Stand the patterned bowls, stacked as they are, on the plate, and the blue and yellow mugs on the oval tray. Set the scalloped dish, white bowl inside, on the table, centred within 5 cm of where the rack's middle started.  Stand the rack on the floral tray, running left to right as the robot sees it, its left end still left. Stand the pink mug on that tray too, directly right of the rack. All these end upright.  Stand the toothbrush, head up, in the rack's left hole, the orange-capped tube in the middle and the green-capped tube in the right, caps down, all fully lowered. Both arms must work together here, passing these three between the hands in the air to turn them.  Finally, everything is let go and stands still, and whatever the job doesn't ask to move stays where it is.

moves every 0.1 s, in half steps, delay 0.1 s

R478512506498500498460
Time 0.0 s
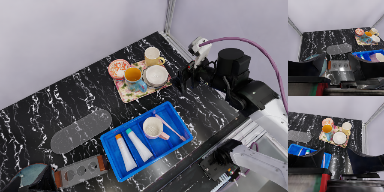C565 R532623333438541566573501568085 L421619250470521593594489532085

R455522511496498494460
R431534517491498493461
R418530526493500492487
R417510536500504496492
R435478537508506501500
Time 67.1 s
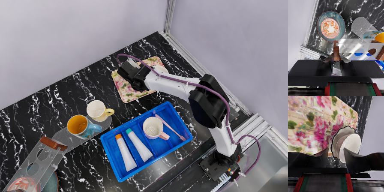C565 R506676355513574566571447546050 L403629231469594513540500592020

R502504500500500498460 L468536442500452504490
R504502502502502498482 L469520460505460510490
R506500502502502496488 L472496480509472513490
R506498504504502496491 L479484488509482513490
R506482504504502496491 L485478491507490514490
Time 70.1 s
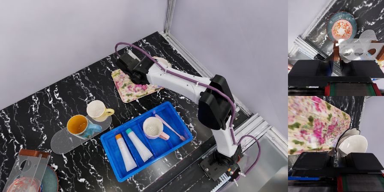C565 R506663354512575565571448547010 L397636221466594503512501599020

R502512500
R500514500
R500514500
R500514500
R500514500
R500514500
R500514500
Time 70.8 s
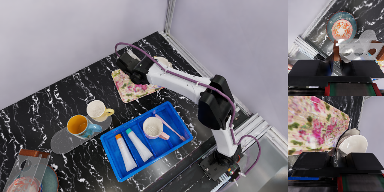C565 R507663355513574566571447546010 L397636221466594503512502599020

R502512498
R502512498
R502510498
R502506498
R502504498
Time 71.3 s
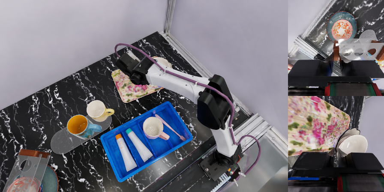C565 R506664355513574566571446546010 L397636221466594503512502599020

hold
hold
hold
hold
R500472500500494500491
R500448500500488500491
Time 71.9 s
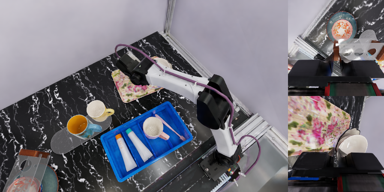C565 R507665355513574565570446547010 L397636221466594503512502599020

R496404496500476500491
R491360489500466502491
R476350468501462508491
R474364468503470514491
R466384448501470514491
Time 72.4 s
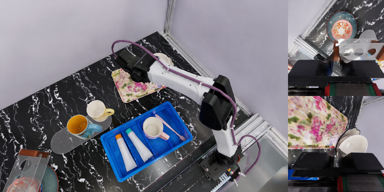C565 R507656354510574566561443555010 L397636221466594503512501599020

R453410433499466512491
R440438416495464510491
R435448405495464512491
R436452401497466514491
R456460423497474512491
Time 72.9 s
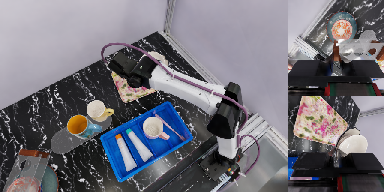C565 R499647344498574567551442564010 L397635221466594503512501599020

R458464427497476512491
R454468427497476512491
R450470416495472512491
R456468427495476514491
R452464423495476516491
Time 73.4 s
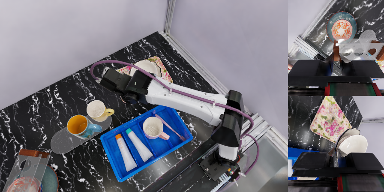C565 R492647331490575566541442571010 L397635221466594503512501599020

R452462423497476516491
R445462414497474516491
R454464427497478514491
R452464423495476514491
R454464425495478514491
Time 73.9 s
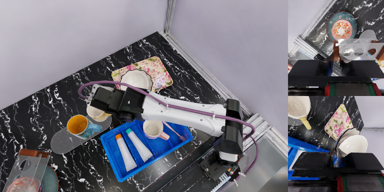C565 R484646317481575564531443576010 L397635221466594503512501599020

R448464416495474514491
R455464431495478514491
R448464424495476514491
R446464424495476514491
R437462414493474515491
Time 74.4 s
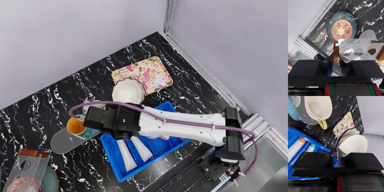C565 R478646306474575561522443579010 L397635221466594503512501599020

R444466428493478515491
R442474424493476511491
R446486422492476507491
R437490414492472507491
R448488426490476507491
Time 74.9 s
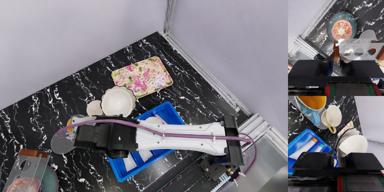C565 R470643294465573558514443581010 L397635221466594503512501599020

R448486420490476507491
R446482420490476507491
R439480410490472507491
R452484423490476505491
R454486417490474505491
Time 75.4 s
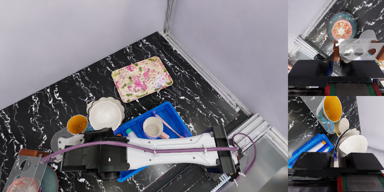C565 R461643281457573553504443582010 L397635221466594503512501599020

R453486415490474503491
R447484410492472505491
R454484421490476505491
R457488415490474503491
R457486413490472503491
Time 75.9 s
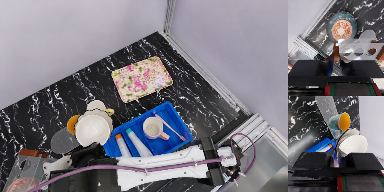C565 R453644268451573548494443582010 L397635221466594503512501599020

R449482408490470503491
R462484421490474503491
R465496414490470501491
R475512414490468499491
R467512410490464501491
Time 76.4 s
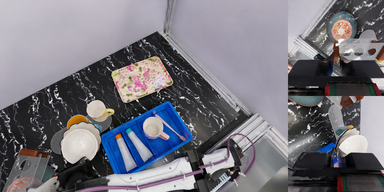C565 R445645256446573541483442580010 L397635221466594503512501599020

R474534416488462503491
R478550423486460507491
R487562433487460509491
R486534443481462519491
R468498444478464534491
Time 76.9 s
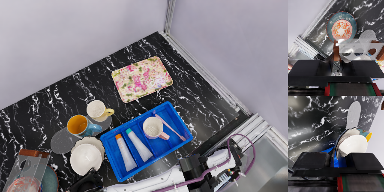C565 R449667248452581534460445573010 L397635221466594503512501599020

R468484446477468536491
R468472452478474532491
R469478456480478528491
R463474457480482528491
R463468457480482528491
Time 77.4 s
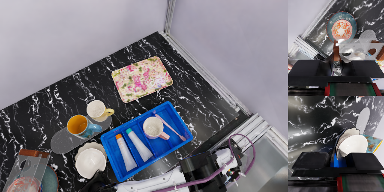C565 R451678246446580526453445569010 L397635221466594503512501599020

R463462459480484526491
R467458458480486524491
R471462460479488520491
R475468460481488517491
R477474462481488515491
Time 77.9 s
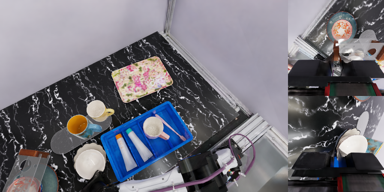C565 R449680246441577524454443568010 L397635221466594503512501599020

R479480461481488513491
R483484461481490513491
R485488463481490511491
R487488463481490509491
R489488463481490507491
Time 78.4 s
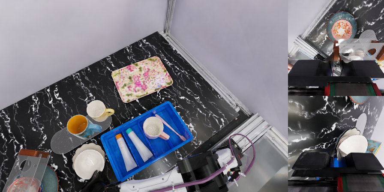C565 R448680246438575524456441568010 L397635221466594503512501599020

R489488463480490505491
R489488463480490505491
R489488463480490505491
R489488463480490505491
R489488463480490505491
R491488465482490505491
R494490468484490505491
R496492476488492503491
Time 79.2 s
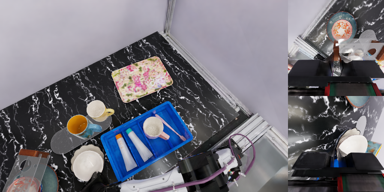C565 R447680244436574520455443569010 L397635221466594503512501599020

R497494482492496503491
R497494488
R498496494
R498496496
R498496498
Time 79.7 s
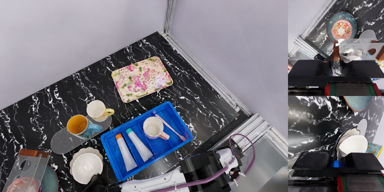C565 R446679241435575515454446571010 L397635221466594503512501599020

hold
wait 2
R498498500500500500540
R498498500500500500540
R498498502500500500540
R504504506502500496510
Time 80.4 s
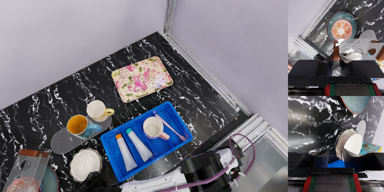C565 R446678240433573514455445571048 L397635221466594503512501599020

R507508508502500496506
R507510508
R507510508
R507510508
R507510508
R514488495
R521468480
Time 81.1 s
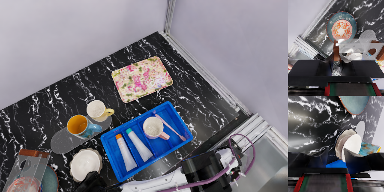C565 R445678240433573514455445571056 L397635221466594503512501599020

R526442468
R527416456
R525412456
R533420489494518502480
R540434523490534499480
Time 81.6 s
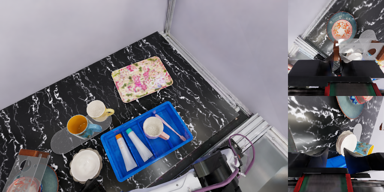C565 R449666233433573511453446570053 L397635221466594503512501599020

R544452557486548497486
R543456571482554497500
R541460585480558500500
R539460589480560502500
R539458585480560502500
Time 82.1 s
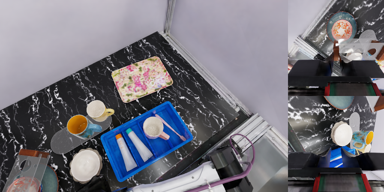C565 R455656241437575519472455585036 L397635221466594503512501599020

R538460577480558502500
R540460575478558502500
R540462577478558502500
R542462579478558502500 L502492522500506500490
R542462577480558502500 L503482542500512500490
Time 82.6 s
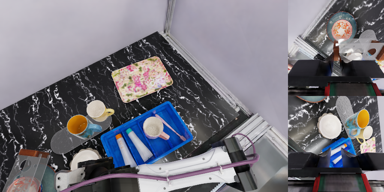C565 R460648255443577527503468595036 L397635222466594503512501599020

R541466569480552500500 L513474565500520500490
R541472561482548499500 L530474578498528498490
R536480551484542497500 L541482567494528494490
R536482547484540497500 L565496537494528494490
R534480546484538497500 L583508512492526495490
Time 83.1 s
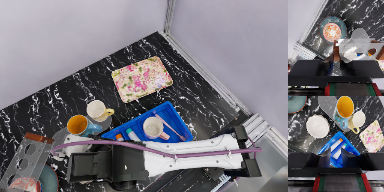C565 R465640267450580534531480593036 L399630235464593511526499597020

R531484544484536497500 L596516493492526495490
R531486544484536497500 L603516480494526496490
R531490544484536495500 L602514474498524498490
R531492542484536495500 L598516471500522498490
R531494542483536493500 L595520485500522500490
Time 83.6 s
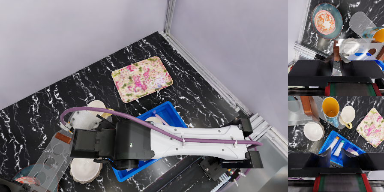C565 R469633276454581536551490585036 L415632236468594514542501591020

R529504542481536491500 L592524501500522500490
R527510540481534489500 L587528513500522500490
R523524534483528487500 L573530535500520500490
R520534527485524485500 L560530550502518502490
R518536521487520485500 L551528562502516502490
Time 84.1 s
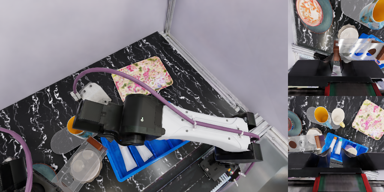C565 R473625284458583537567501574036 L433635237472594520559501581020

R509536511491514485500 L539532569500514502490
R505538508493508486500 L531532566498512502490
R502540504495504486500 L523520560500510504490
R500542502497504486500 L518508555504508504490
R500542504497504486500 L514502547506506504490
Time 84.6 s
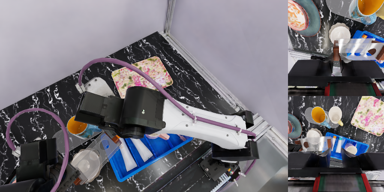C565 R475624286460584536571503570036 L441641248475595521568501573020

R500542504499504486500 L513504537504506504490
R500538506499502486500 L512504529502504504490
R500526504499502490500 L512504525502504504490
R502514504 L510504525
R502500504 L508504525502504504490
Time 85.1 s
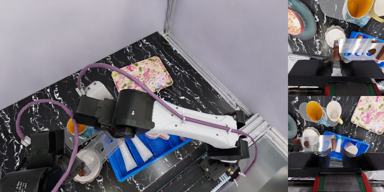C565 R475630286466587535572500569036 L443641254476594524571501570020

R502492502 L508504525
R502492502 L506504522
R502492502 L505502516
R502492502 L503500510
R502492502 L501500508
